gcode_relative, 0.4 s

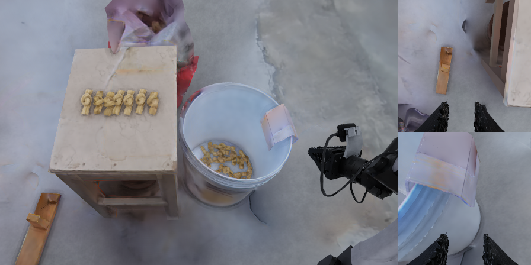R 308 -397 -107, 71 33 -63, 17 -94 -29, 31. L 363 318 136, 21 -2 -98, -9 -100 0, 24. Camera 54 0 553, 46 -12 -88, -13 -99 7

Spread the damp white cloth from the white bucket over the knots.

T1 G91 G1 X-0.4 Y0.0 Z-0.5 A-0.2 B0.1 C0.3 S29.8
T2 G91 G1 X0.0 Y0.0 Z0.0 A0.0 B0.0 C0.0 S23.7
